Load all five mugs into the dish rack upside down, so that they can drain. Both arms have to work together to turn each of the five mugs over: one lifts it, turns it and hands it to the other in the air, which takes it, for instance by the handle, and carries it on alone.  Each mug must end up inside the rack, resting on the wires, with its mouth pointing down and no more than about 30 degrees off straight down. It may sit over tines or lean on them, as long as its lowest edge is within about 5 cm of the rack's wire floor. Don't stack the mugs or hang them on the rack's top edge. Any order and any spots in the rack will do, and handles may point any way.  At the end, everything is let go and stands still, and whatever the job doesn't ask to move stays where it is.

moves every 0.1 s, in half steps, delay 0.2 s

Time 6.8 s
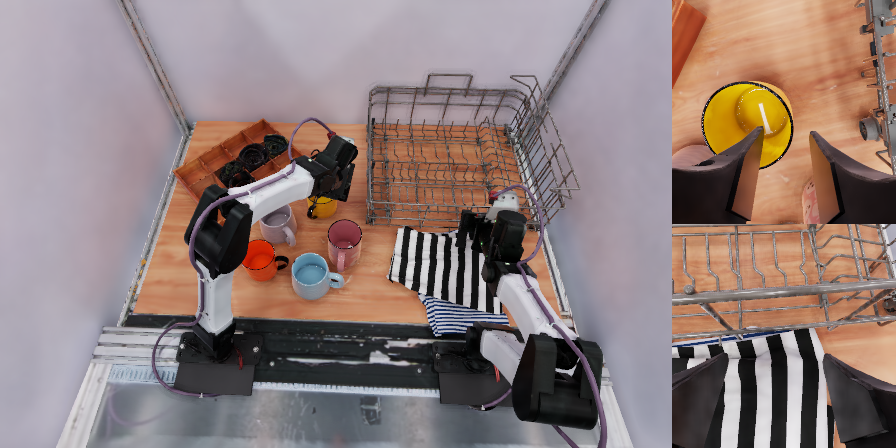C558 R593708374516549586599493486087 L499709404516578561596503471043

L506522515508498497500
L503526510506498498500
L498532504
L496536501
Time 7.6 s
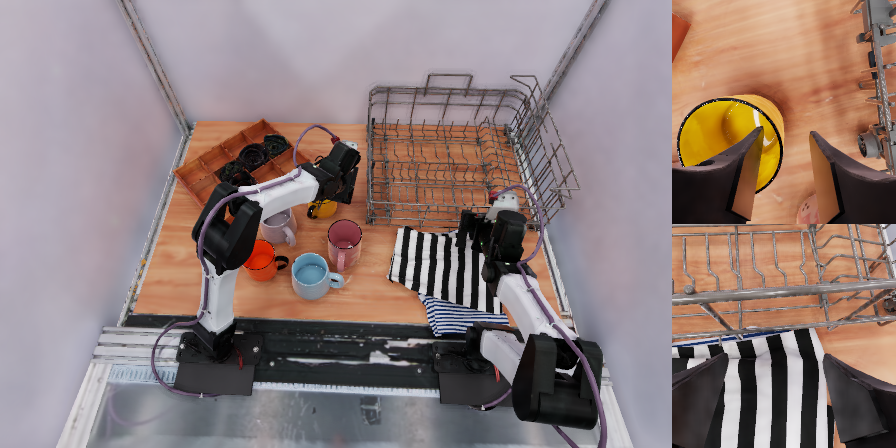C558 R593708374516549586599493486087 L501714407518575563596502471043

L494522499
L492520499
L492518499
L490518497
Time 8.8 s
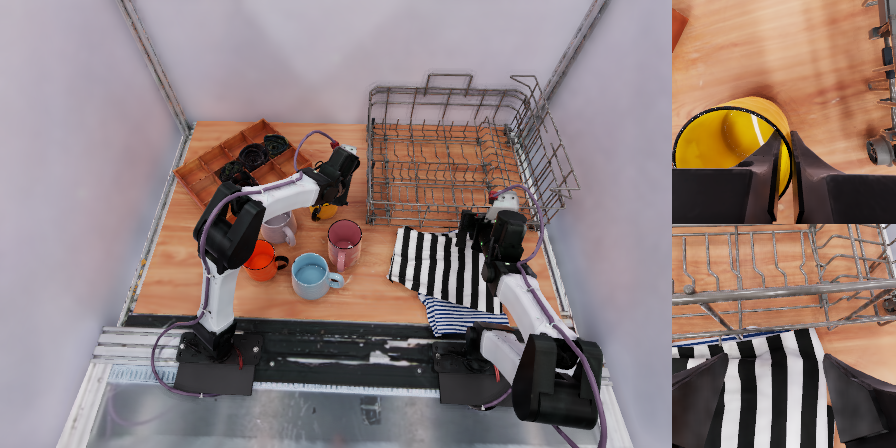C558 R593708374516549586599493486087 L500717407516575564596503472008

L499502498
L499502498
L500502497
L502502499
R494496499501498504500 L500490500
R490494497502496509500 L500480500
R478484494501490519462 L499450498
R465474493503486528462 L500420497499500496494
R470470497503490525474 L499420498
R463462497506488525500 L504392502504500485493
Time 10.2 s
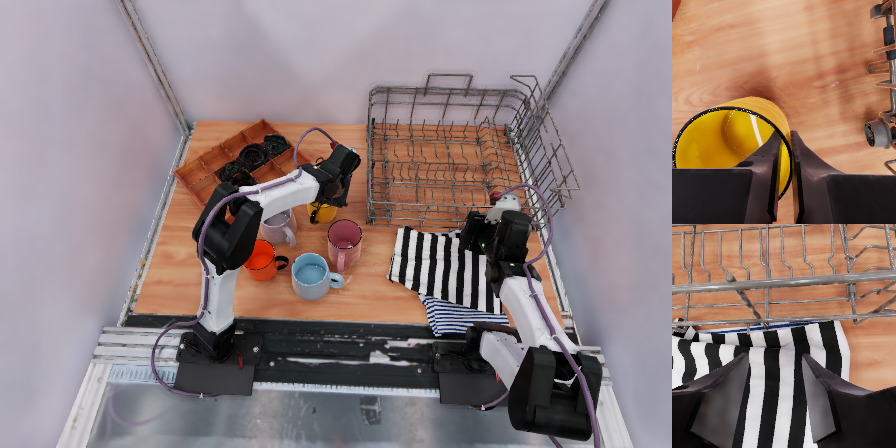C558 R586705371500551586599509494049 L500713402518580558596500471008

R457466492502490523500 L500342510514496462494
R448458491503488525500 L500338503511496457493
R458460497505490521500 L499354506513496463494
R469468498503492515500 L504370509515498469493
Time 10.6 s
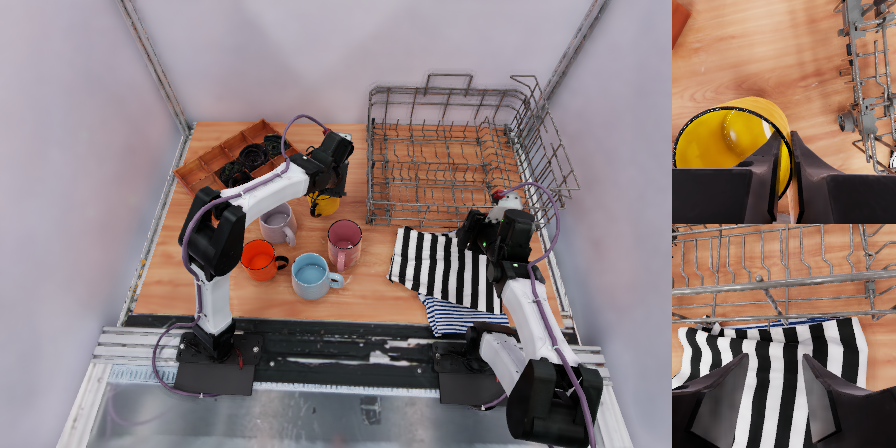C558 R582702370493551586598518497049 L500701402526577559596488474008

R461466494503490520500 L505366504515498464493
R446454490503486525500 L504354495514496455493
R446452490506486525500 L501354494514496455494
R436442488507484530500 L496352488515494447494
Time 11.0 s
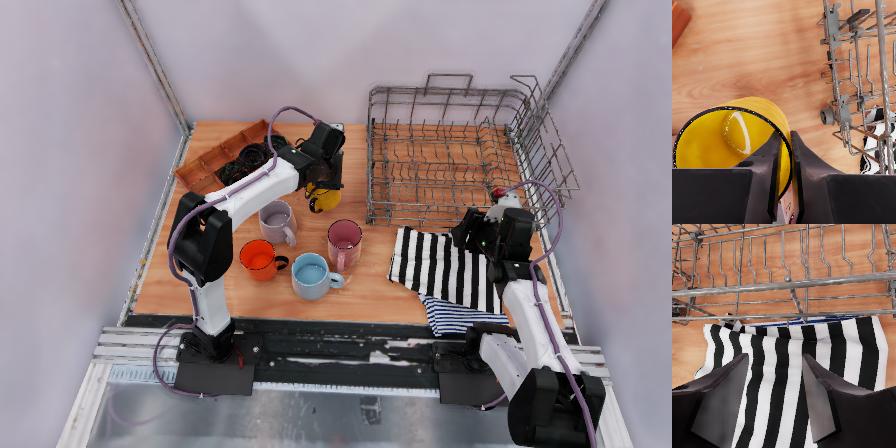C558 R577700369486551585597526500049 L501693401533574559594477476008

R432442486505484534500 L496366481515494439493
R421438481503482540500 L498382474511496434493
R417434479504480542500 L502384476513496430493
R416432477502480543500 L509374481515496427493
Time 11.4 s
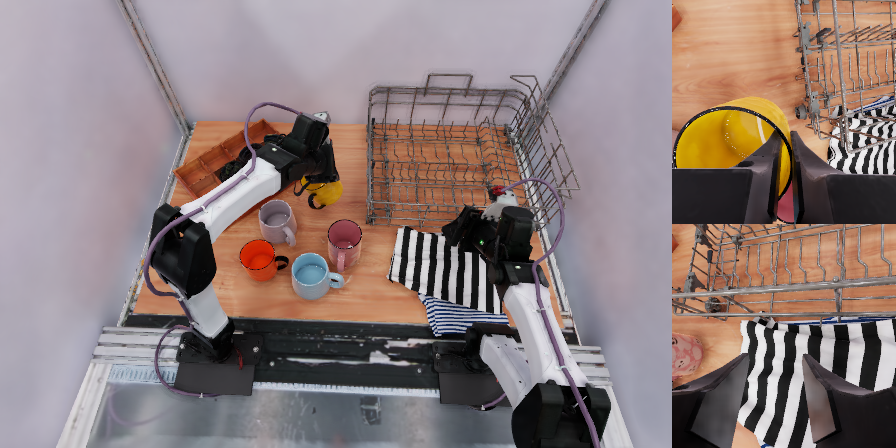C558 R569693367474546585592538508049 L498682397544566562589459481008

R416432477502480543500 L510364483520496423494
R416430477502480543500 L510360483522496422493
R419430478502480543500 L509356481523496421493
R420426479505482544500 L509356481523498421493
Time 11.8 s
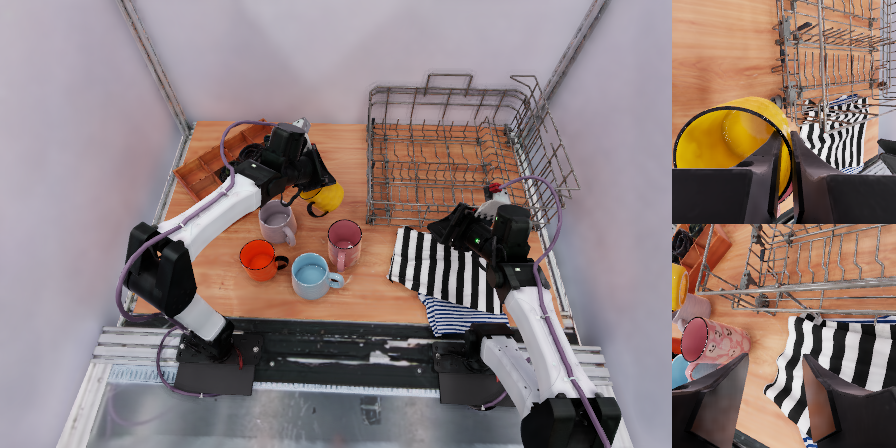C558 R557687364458540581582555515049 L497678392555554563576437488008

R420418482508482544500 L507356480523498421493
R421412484510482544500 L506358478525498419493
R421408484512482546500 L504358475526498421494
R422408485512484546500 L503356473528498420493
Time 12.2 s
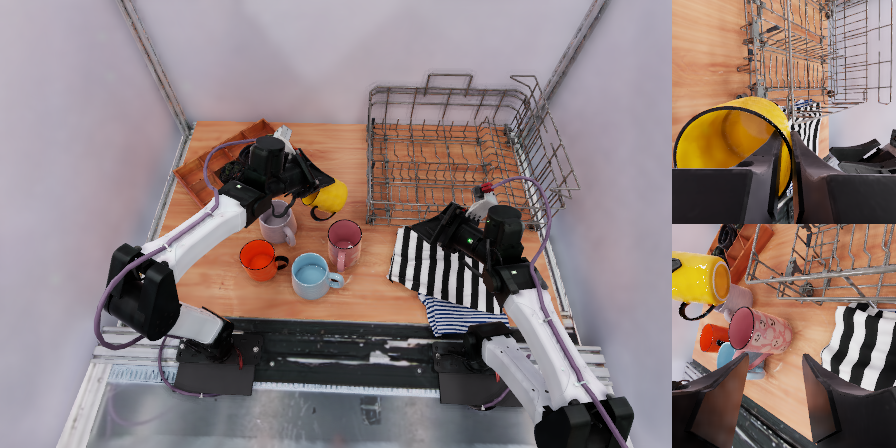C558 R546681360444534576570569520049 L496672388564537567556418492008

R422408485512484546500 L500352473528498420494
R423412487512484546500 L497350472529496419494
R429420495509488543500 L496352468529498421493
R450440502508494534500 L497358475530498436494
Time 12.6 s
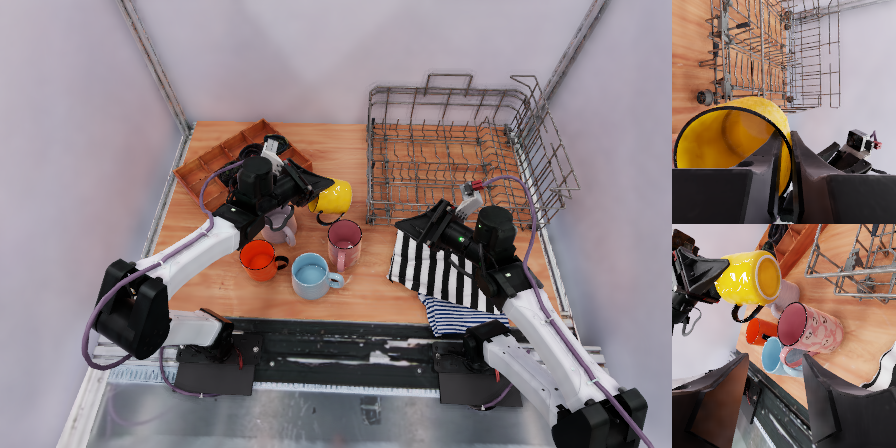C558 R533672357431520570552581528049 L496668384568519571531405495008

R456450508507496532500 L495362476530498440493
R464456512507496530500 L493368478531496445494
R463462510506496528500 L491378477530496446494
R468466507505496524500 L491386477527496453494
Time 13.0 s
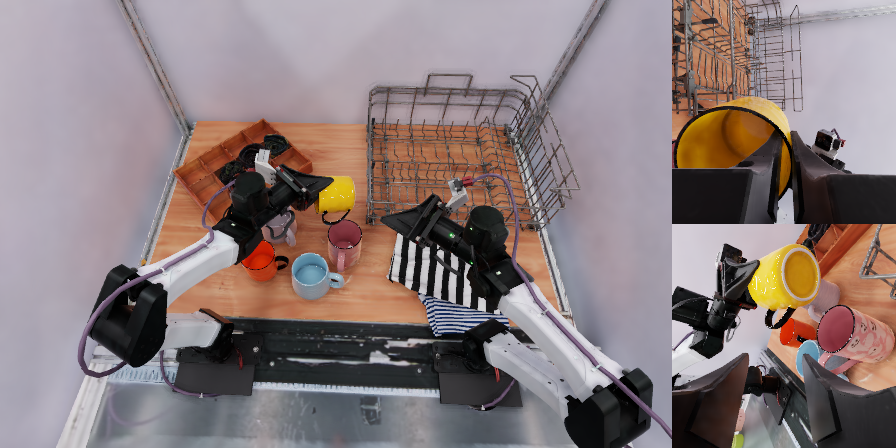C558 R525666357426510566539587531049 L496663382568503573511401494008

R475466506507496522500 L490386480527496455494
R479468505507498520500 L489388481526496458494
R482474509507498517500 L487394482527498460494
R481478504507496517500 L487398482526498461494
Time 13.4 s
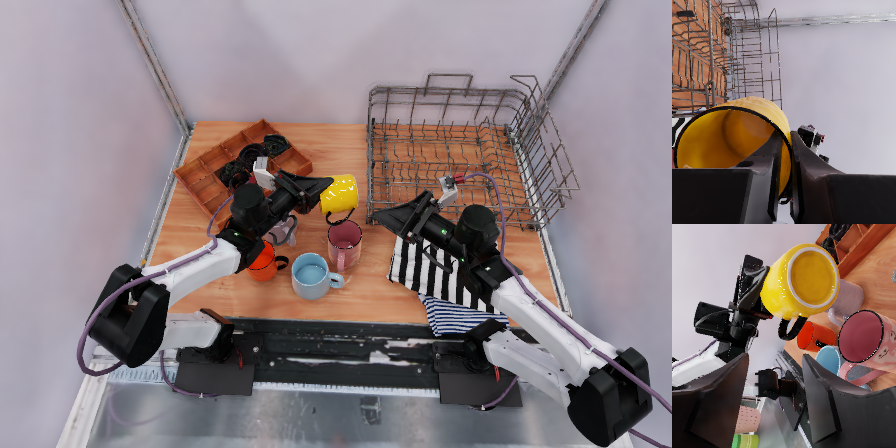C558 R521663358423504564530590531049 L496661380566494575499400494008

R484480505506496515500 L488402484525498464494
R487482502505498514500 L491406484523498468494
R487480500506498511500 L491412484523498473494
R492482499507498510500 L490418487522498476494
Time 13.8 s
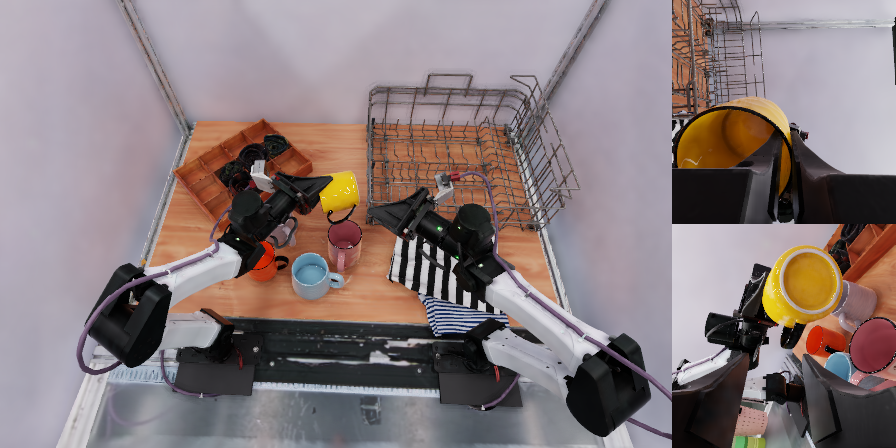C558 R518662359422500563525591532049 L496658379565487575490401492008

R496486501506500508500 L492422489522498479494
R498490501505500506500 L490422490520500480494
R498492501504500505500 L492424489521500482494
R500494500 L492426489520500483494
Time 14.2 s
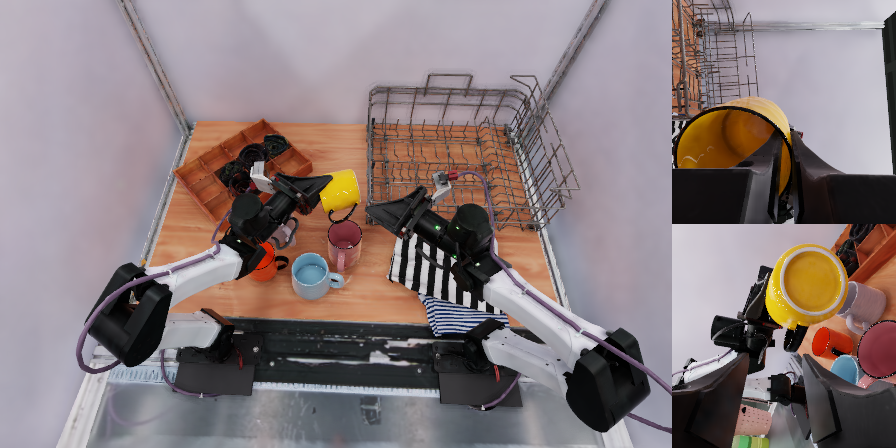C558 R517661359421497562523591533049 L496657379563485576487401491008

R500496500 L493428490520500483494
R500496500 L493436490518500487494
L494444492514500489494
L495454494511500492494
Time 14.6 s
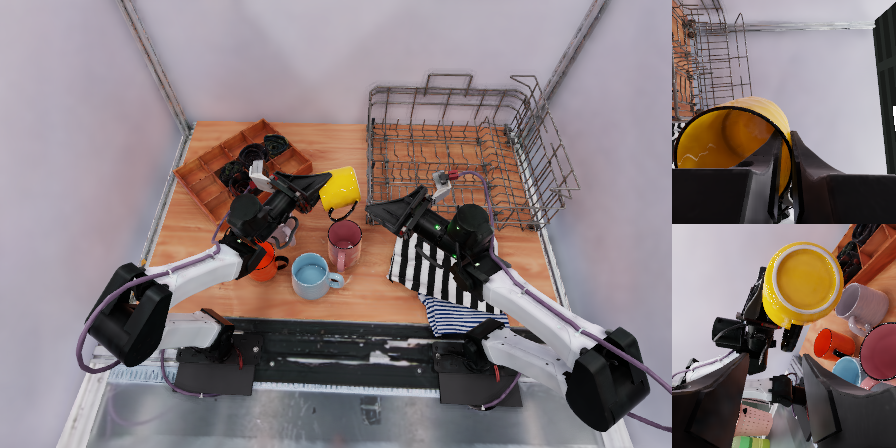C558 R517661359421496562522591534049 L495654378563480575484402487008

L498466497508500494494
L500486500
L502504503
L502514503
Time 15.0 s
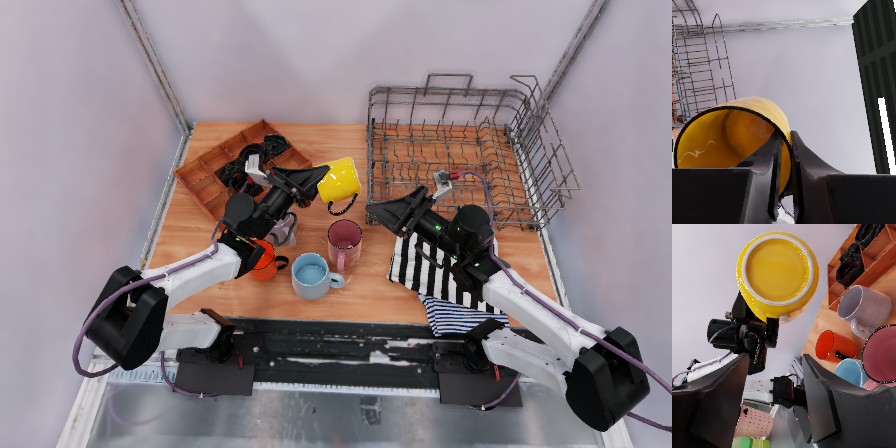C558 R517660359422494562521591535049 L494646377562472573479404481008

L502514503
L502514503
L502514503
L502514503
L502514503
L502512503
L502512503
L502510503
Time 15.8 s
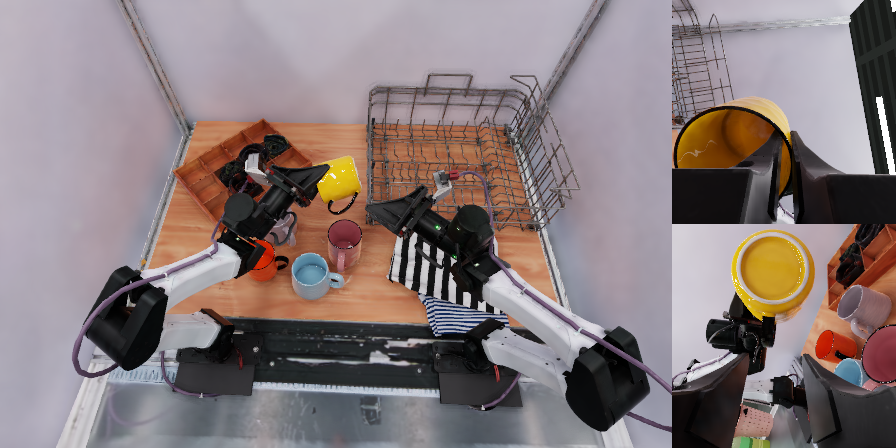C558 R517660359422494562521591535049 L495647377562472574479404481008

L501508502
L501506502
L500504500
hold
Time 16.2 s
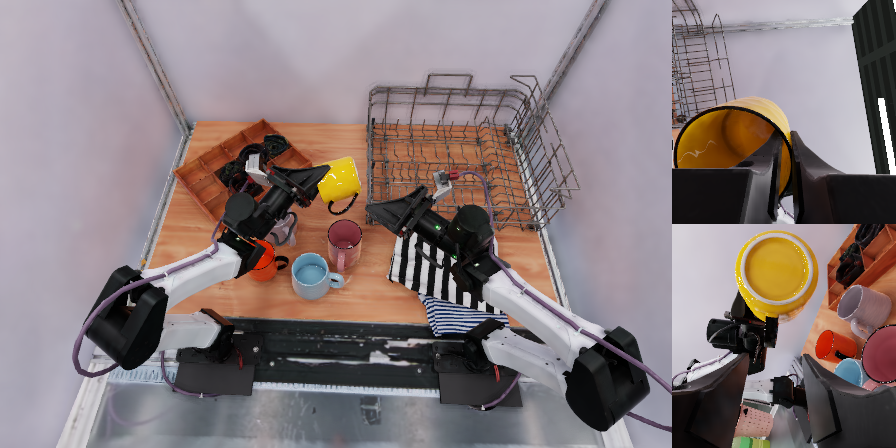C558 R517660359422494562521591535049 L495647377562473574480404482008

hold
R492500503497500500500
R485498506493500500500
R465494516487498502500
R453484524485496503500
R459472525489498506500
R466466525492498506500
